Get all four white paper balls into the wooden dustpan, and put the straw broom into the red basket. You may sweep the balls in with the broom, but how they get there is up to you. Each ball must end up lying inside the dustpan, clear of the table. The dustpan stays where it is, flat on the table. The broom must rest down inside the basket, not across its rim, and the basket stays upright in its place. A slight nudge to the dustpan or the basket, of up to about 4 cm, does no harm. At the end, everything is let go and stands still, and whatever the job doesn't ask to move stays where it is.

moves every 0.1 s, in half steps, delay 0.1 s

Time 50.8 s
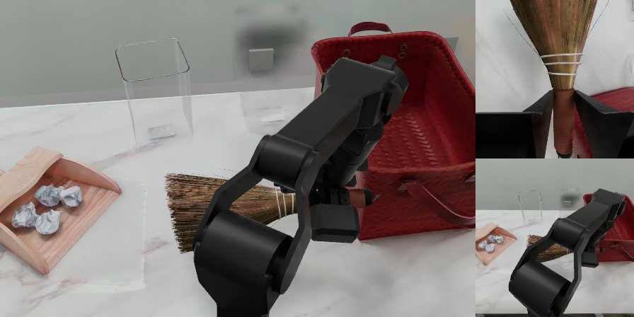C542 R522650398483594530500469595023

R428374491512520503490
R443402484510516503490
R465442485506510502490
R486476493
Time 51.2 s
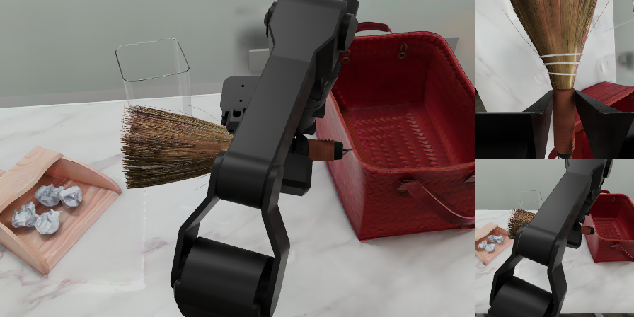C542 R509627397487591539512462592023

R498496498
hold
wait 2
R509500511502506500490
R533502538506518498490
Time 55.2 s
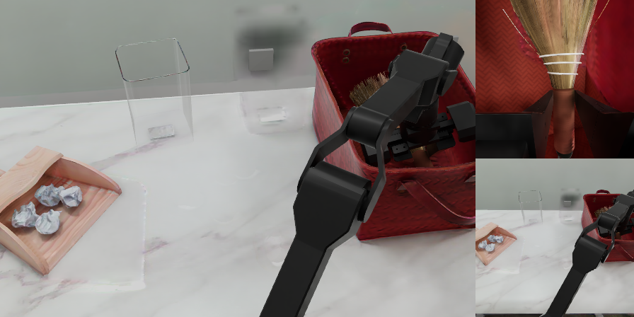C542 R576672440527591532595469508023

R500528500492500505490
R500526498494500504490
R500526498494500504490
R500526498496500504490
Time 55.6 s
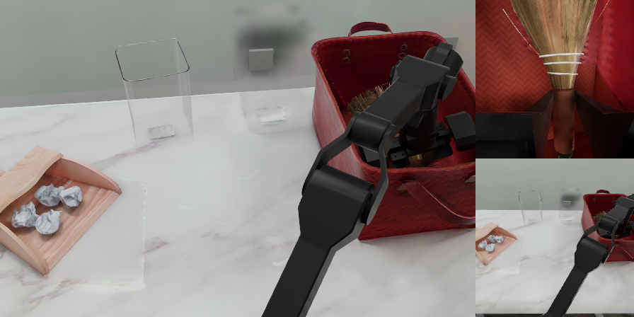C542 R575677440524593528596473509023

R502516500
R500516500
R502518500
R500514500
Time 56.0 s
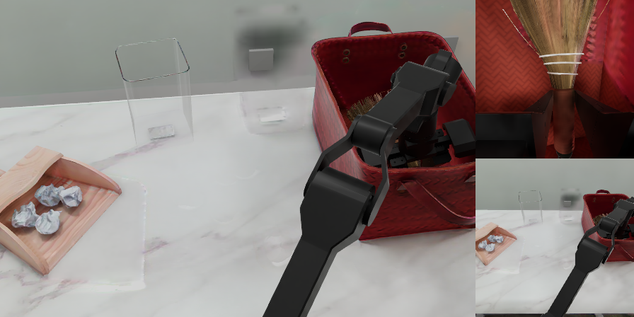C542 R575681440522594526596474510023

R500504500498500500518
R500500500498500500518
R500500500500502500517
hold
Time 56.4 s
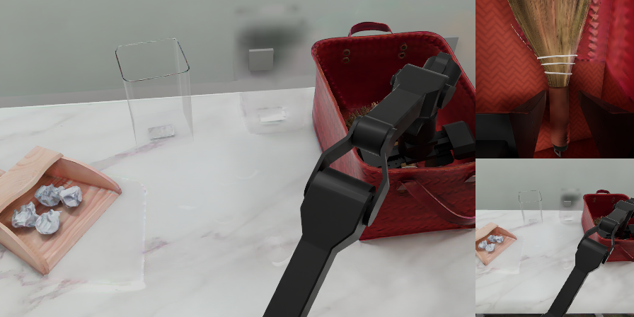C542 R575682440522594526596474510042

hold
hold
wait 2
R498490498502500498500
R496480494506500494500
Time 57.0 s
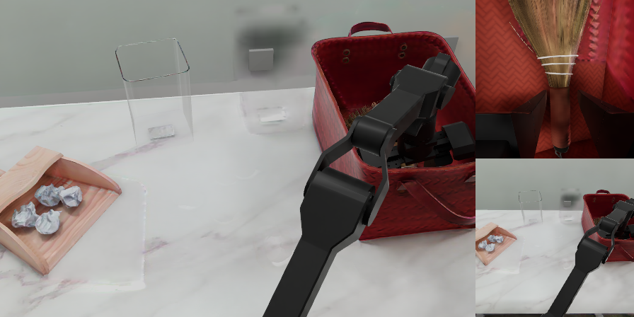C542 R575682440522594526596474509040

R494472494509500493500
R494470494508500495500
R494470494508500495500
R494470494508500495500
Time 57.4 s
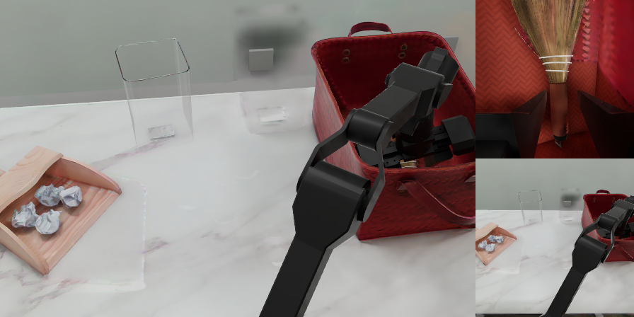C542 R574677439526591531595470508040

R496484496506500496500
R498494500
hold
hold
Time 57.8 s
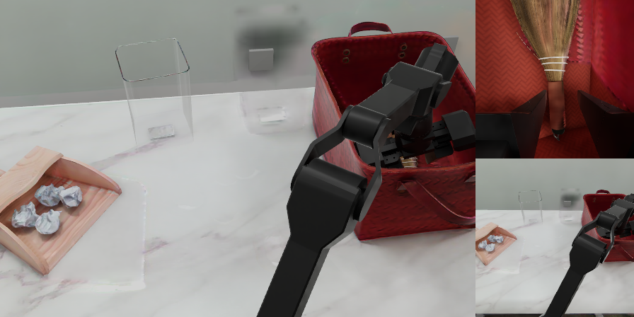C542 R574674438528590534594468507040

hold
hold
R505422508513500491500
R505276508536500474500
R502228500544500471500
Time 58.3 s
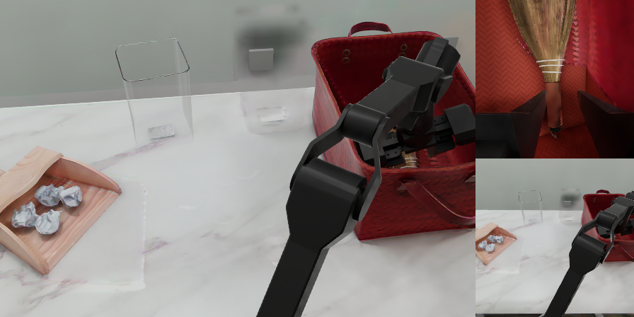C542 R574664439531587539593464505040

R496336494527500482500
R498466496504500496500
R500516500
hold
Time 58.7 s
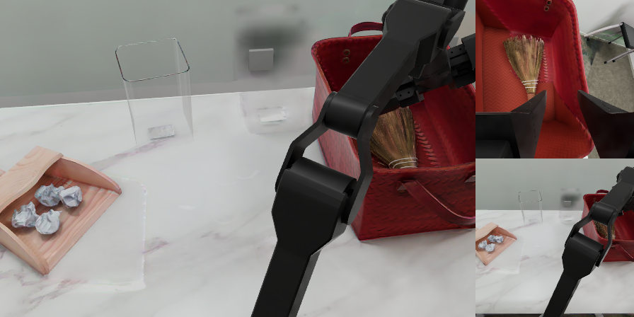C542 R575636439540576552589454499040

R500496500
hold
hold
hold
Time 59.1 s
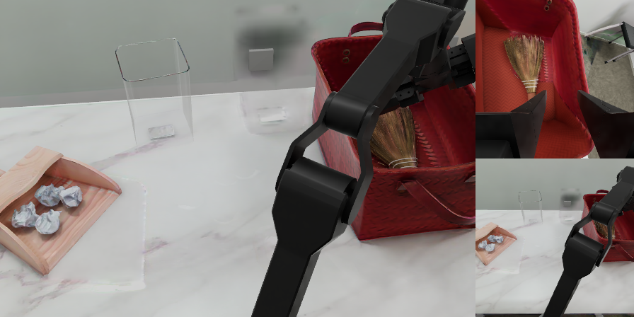C542 R575636439540576552589454498040

hold
hold
hold
hold
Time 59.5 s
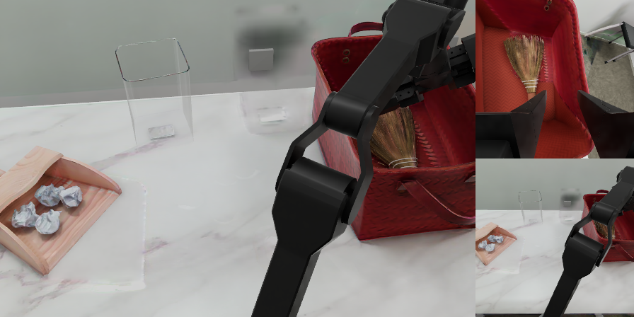C542 R575636439540576552589454499040

hold
hold
hold
hold
